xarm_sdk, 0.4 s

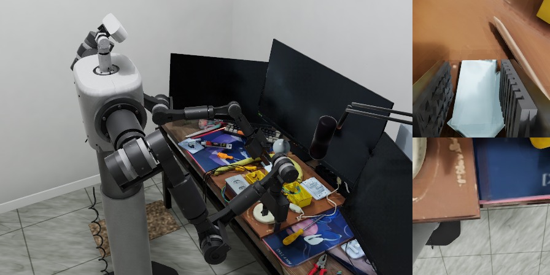R 471 -416 97, -2 0 -100, 2 -100 0, 80. L 675 -19 40, 43 -41 -80, -69 -72 0, 27. Camera -205 -1456 1307, 31 77 -56, 93 -37 0
right.set_servo_cartesian([471.3, -415.5, 97.0, -179.9, 1.4, 0.9])
right.set_gripper_position(850)
left.set_servo_cartesian([674.9, -18.5, 40.2, -179.9, -36.4, -43.7])
left.set_gripper_position(286)

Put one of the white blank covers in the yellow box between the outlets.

right.set_servo_cartesian([471.5, -415.5, 97.0, -179.9, 1.3, 0.9])
left.set_servo_cartesian([674.8, -18.9, 40.3, -179.9, -36.4, -43.7])
left.set_gripper_position(147)
